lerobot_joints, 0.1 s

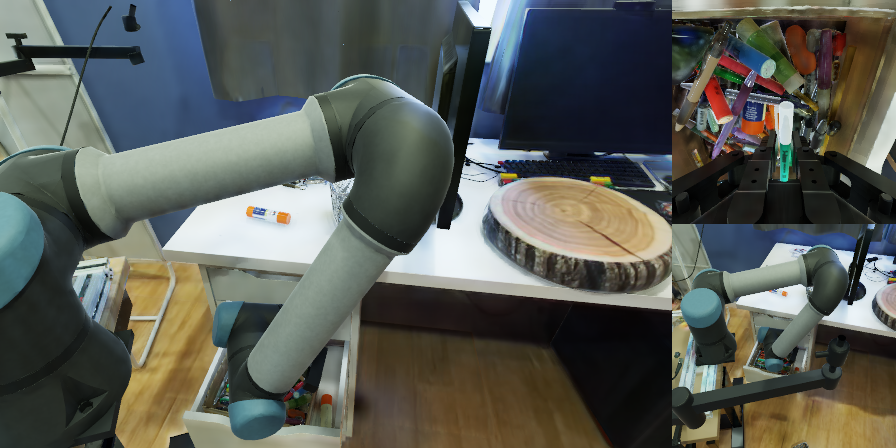R joints -180 -9 131 -192 -81 25, 223 171 -279, -34 16 -93, -45 -89 1, 13. Camera 237 -313 490, 23 79 -57, 96 -27 1
{"j1.pos": -180.4, "j2.pos": -8.8, "j3.pos": 130.9, "j4.pos": -192.3, "j5.pos": -81.1, "j6.pos": 24.6, "grip.pos": 15}

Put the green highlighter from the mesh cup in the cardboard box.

{"j1.pos": -180.1, "j2.pos": -7.2, "j3.pos": 130.8, "j4.pos": -193.6, "j5.pos": -80.9, "j6.pos": 24.5, "grip.pos": 0}
